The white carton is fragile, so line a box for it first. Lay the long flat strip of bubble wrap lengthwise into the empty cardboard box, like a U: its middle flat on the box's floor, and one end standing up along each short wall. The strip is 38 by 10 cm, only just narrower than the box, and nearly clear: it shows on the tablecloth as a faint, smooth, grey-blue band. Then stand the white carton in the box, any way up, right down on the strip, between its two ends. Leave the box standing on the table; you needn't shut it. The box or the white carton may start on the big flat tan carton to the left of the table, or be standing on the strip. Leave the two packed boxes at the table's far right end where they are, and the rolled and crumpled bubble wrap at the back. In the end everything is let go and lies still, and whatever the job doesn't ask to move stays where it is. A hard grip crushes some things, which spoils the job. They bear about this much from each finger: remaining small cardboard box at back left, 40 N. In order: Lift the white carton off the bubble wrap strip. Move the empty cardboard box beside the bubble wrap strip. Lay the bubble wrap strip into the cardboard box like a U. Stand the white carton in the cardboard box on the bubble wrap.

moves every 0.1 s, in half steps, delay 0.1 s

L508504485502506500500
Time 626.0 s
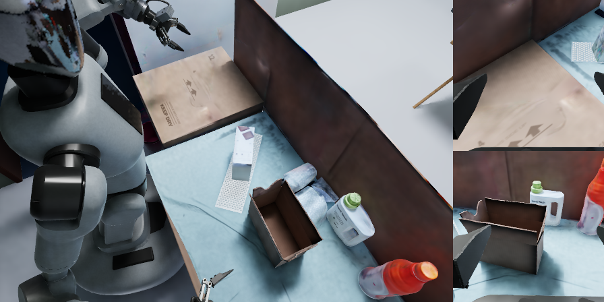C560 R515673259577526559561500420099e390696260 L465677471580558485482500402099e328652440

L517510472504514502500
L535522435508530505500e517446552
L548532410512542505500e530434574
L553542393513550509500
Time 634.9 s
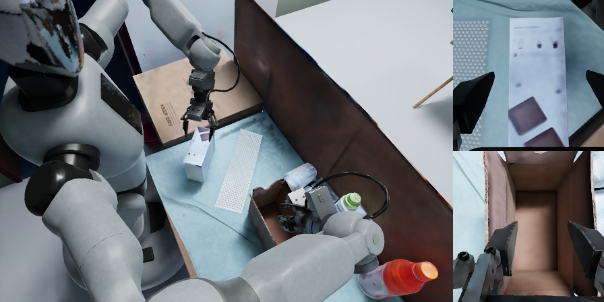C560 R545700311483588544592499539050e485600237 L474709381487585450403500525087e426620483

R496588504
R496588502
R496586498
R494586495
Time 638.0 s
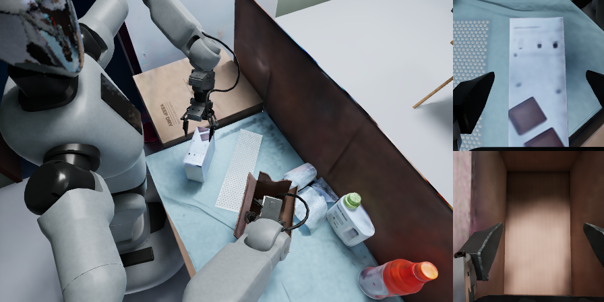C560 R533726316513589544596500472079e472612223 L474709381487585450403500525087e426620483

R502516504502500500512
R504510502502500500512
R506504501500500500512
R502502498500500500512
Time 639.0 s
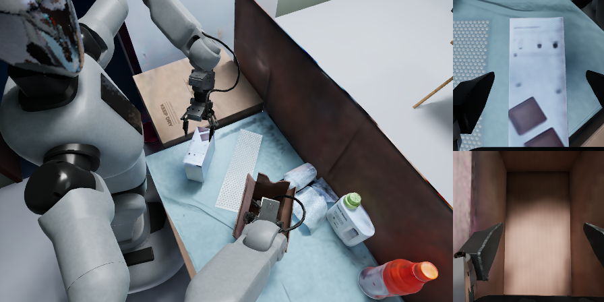C560 R533729317514588545596499472079e474613224 L474709381487585450403500525087e426620483

R500502498500500502475
R500502496500500502475
R500500498500500500480
R504496502500500498494
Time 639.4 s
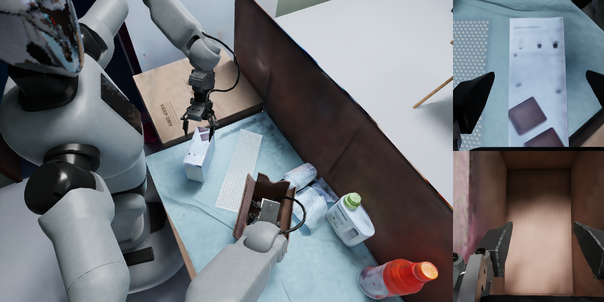C560 R533730316513588545596500472056e474613224 L474709381487585450403500525087e426620483

R504496502
R500500500
R500500500
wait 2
R502484502 L506500501504504496500
R500468502 L512500503509508495500
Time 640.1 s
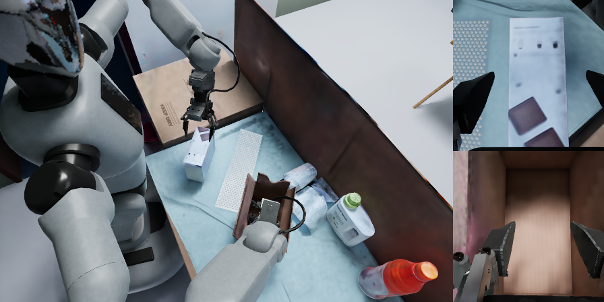C560 R533729316514588545596500472055e473613224 L474709381487586450403500525087e427620483

R502430502 L521500506519518488489
R504402504 L533502511528524481489
R505388509500498496500 L537500510531528477482
R499392510500494496500 L537500512531528477487
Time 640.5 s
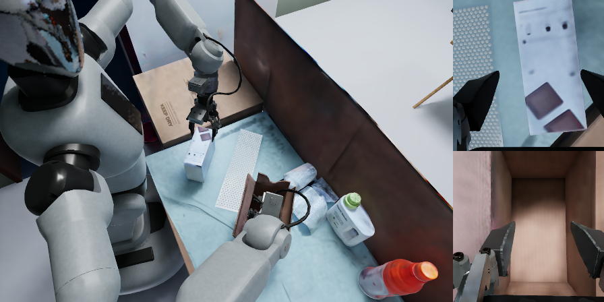C560 R532716316513589544596500472055e468611221 L479710383491593466408505538076e436615479

R484410516498484498500e484462500 L535502512532528479482
R476428520494478497500e497450510 L535502512532528479488
R458458522488466497491 L535504514532530479483
R445478526486458497491 L535504516532530479488
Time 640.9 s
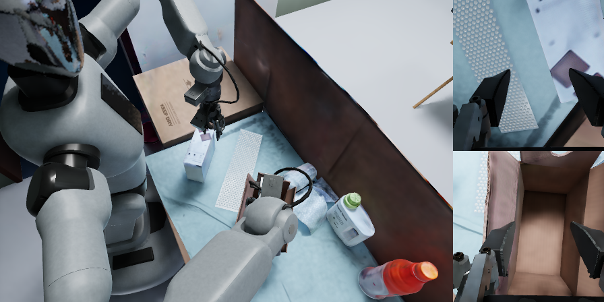C560 R528699319509590543599498484054e465604221 L488710385502599489419508558056e448607471

R434490531486452497488 L534510520528530481483
R432496533484450496492e535426552 L536514522526532483488
R432502533484450496489e540420562 L535520530522534484484
R433506529482448496492 L535524532518536486490
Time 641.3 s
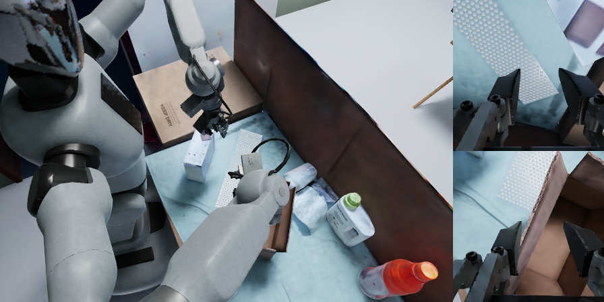C560 R515697326498594535598496519041e471594228 L496712390516598507435506576037e456601462

R439520526485448494489 L534530540515538490494
R445528526485448494493 L536534542513540493500
R450546521487450493494 L537542550509542495500
R458558520487448491500 L540546557504542496500
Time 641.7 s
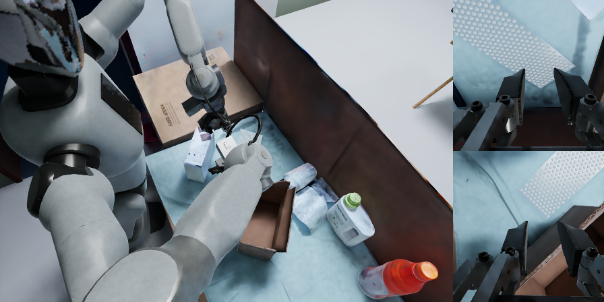C560 R503703332492597521582494557029e481584244 L505719398528595509465501594030e455600463

R463576512489450489500 L538552562504542500500
R471586511489450487500 L541554567502544502500
R471600505489450489500 L541558571500544502500
R475606505491448487500e566544577 L542558575500544502500
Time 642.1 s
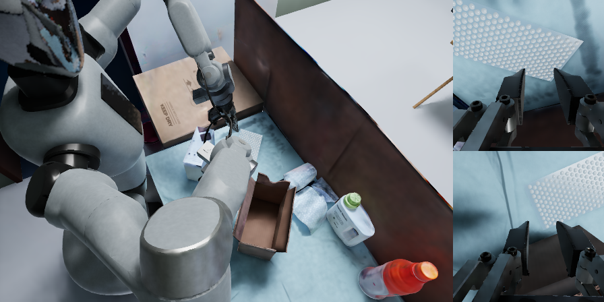C560 R498720334497599511555492583028e493585258 L514729410531595499499501600030e450603468

R478598502493456489500e557550566 L535554566502540504500
R480588502493462489500 L534548562502534504500e506510499
R488560499495474491500 L524534543502522502500
R490540497496484498500 L517522534502512500500
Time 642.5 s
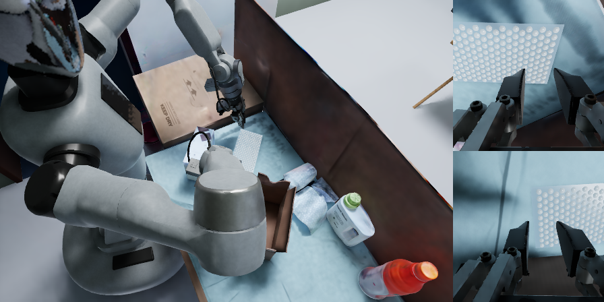C560 R495737335502600507529493595028e502591271 L521738421528596492525501597030e449606470

R498518500498494498500 L505510513500506500500
R500506500 L499506508e507494493
L498504504e507492493
hold
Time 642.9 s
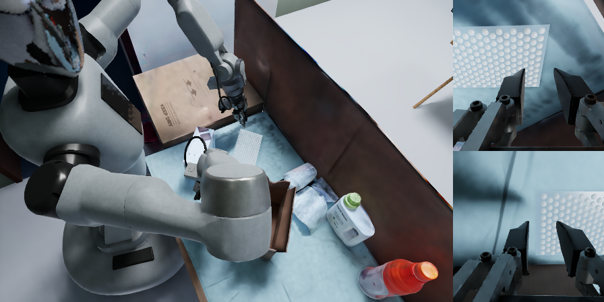C560 R495739335503600506527493596028e504593274 L521739422528596491527501596030e450606469

hold
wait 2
R506510499 L504510500
R510520497 L510518499
R525542493 L522540498
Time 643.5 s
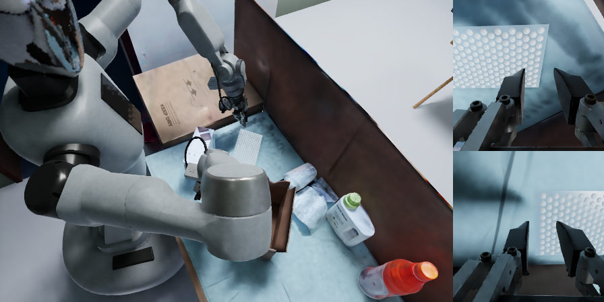C560 R496740335504600506527493596028e505595275 L522741422527596492527501596030e452607467

R537556492500498500500 L535554496502500502500e552528467
R535556490 L532552497e548526467
R525548493 L526544503
R511532495 L509532507
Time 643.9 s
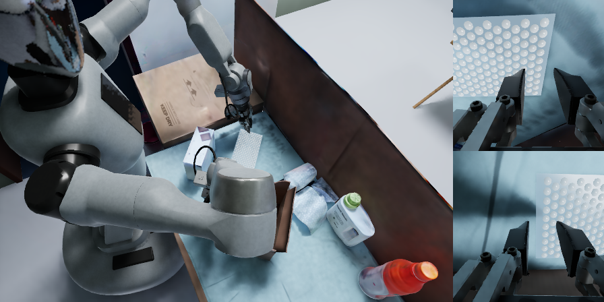C560 R502750333504600507526493596028e507600276 L528751421527596492527500596030e459611463

R504518498 L502518502
R502510500 L502508500
R502506500 L502506500
hold
